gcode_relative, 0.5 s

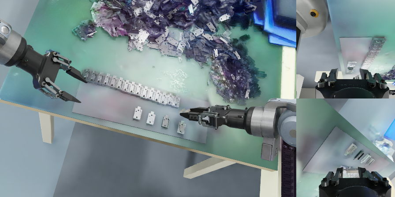R 415 -147 42, 35 62 -70, -44 77 46, 36. L 457 145 93, -25 -78 -57, 95 -30 0, 54. Camera 152 201 864, 33 -26 -90, -9 -96 25

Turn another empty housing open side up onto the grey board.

T1 G91 G1 X17.7 Y118.2 Z-10.7 A-3.0 B-24.6 C27.4 S0.0
T2 G91 G1 X0.0 Y0.0 Z0.0 A0.0 B0.0 C0.0 S54.0
